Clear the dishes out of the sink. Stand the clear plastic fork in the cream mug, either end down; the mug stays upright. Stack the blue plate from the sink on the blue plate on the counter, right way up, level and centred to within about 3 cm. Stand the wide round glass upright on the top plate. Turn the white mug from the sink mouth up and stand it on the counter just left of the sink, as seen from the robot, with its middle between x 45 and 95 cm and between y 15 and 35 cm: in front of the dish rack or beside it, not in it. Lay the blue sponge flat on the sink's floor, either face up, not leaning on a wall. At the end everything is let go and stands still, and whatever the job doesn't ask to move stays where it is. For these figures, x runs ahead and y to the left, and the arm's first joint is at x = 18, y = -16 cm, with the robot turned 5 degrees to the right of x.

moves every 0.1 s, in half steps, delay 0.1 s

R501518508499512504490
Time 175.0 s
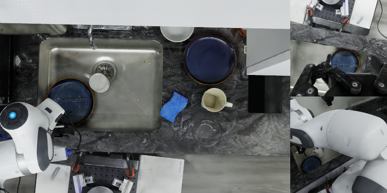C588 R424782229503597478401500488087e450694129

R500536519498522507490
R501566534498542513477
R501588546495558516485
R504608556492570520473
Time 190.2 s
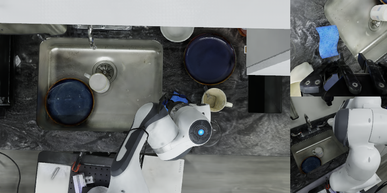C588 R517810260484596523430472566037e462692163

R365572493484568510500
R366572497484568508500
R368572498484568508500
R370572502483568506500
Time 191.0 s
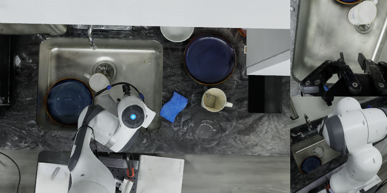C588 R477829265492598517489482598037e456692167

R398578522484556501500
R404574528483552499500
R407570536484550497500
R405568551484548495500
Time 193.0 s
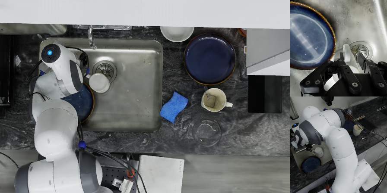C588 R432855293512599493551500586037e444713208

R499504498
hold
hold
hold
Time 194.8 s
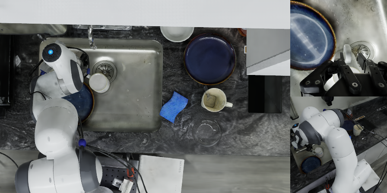C588 R432857292512599492552501585037e444715210

R504564501
R501556504
R500540506
R499526509
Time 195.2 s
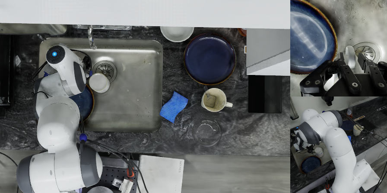C588 R433864290512599491552502585037e444718212

R498516511
R498512511
R498512511504500501462
R499512509504500499462
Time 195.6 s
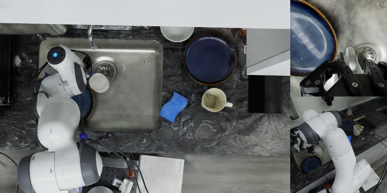C588 R433865291512599492552501585035e443719213

R500510506502500499465
R501508504502500499474
R501502504502500499484
R501502504500500500484
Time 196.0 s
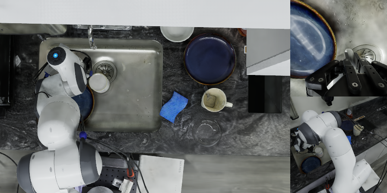C588 R433866292511599493553500585016e443719213

R501502504500500500484
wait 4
R502484499
R502466499
R501442496500498500490
R499418492501498502490
R489390468504492507490
R480368441507486515490
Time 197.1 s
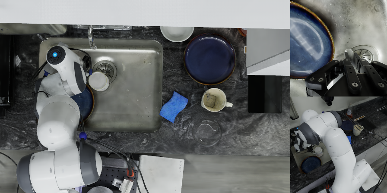C588 R433864294511599494552499585016e444717212

R467346403510476522490
R460332376514472529490
R459326360518468534490
R459328349520466535490
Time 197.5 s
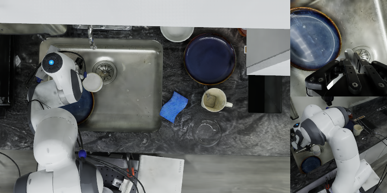C588 R426847288501600501545499590016e446707199

R456338346518466540490
R454350347515464544490
R448368353509464552490
R439382358503464558490
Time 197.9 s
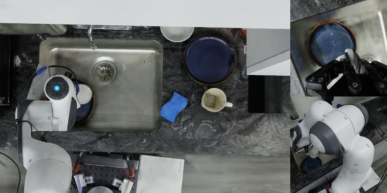C588 R417827271479598506531500595016e448694175

R429400370499464566490
R420410381495464571490
R413422392492464577490
R408428402489464580490
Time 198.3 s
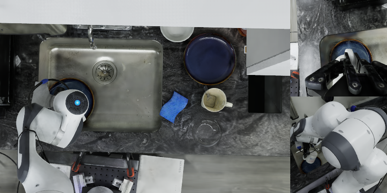C588 R407815253447585495511512599016e450691160

R404432410487464580490
R400434418486462578490
R398438429485460579490
R395440440485458579490
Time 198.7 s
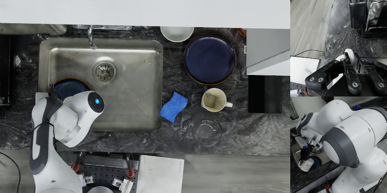C588 R395809239424560476487521597016e451692164

R395442451483458582490
R397446459481458582490
R399450464480462585490
R401452470479464587490
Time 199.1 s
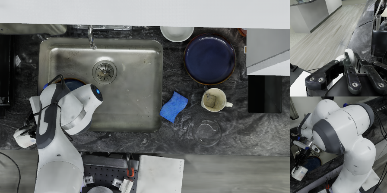C588 R383805230416533457462522590016e449695178

R403458476478468590490
R404462478478472590490
R416476488478480584490
R427486497479486577490
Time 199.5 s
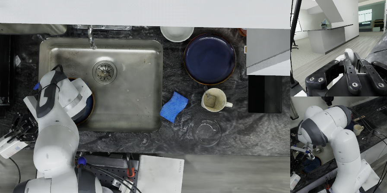C588 R369804222421492439439513578016e444710203

R447508512481490563490
R462526524484494552490
R476530529488498540490
R486528528491500530490
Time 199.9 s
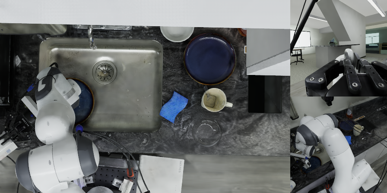C588 R362812221428471437433506574016e441726218

R513514540496500525490
R536502551498500520490
R553514562509500508490
R564526571516502499490
